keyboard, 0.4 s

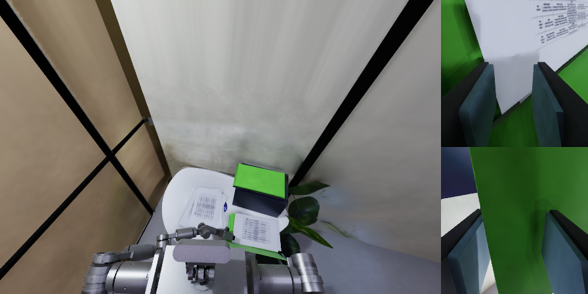R 414 1227 191, -54 -19 82, -84 18 -51, 32. L 120 1326 328, 74 67 -5, 62 -71 -35, 22. Camera 1362, 2 74 67, 100 -3 0

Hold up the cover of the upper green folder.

L> a27 r38 k3 q2 l1 z2
